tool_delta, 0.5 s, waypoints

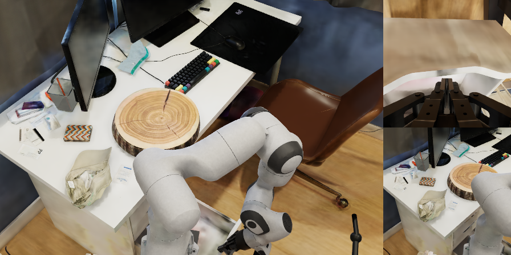R 120 1556 719, -64 76 7, -39 -25 -89, 2. Camera 1304, 0 76 65, 100 0 0

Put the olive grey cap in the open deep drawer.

R361472374505526507548
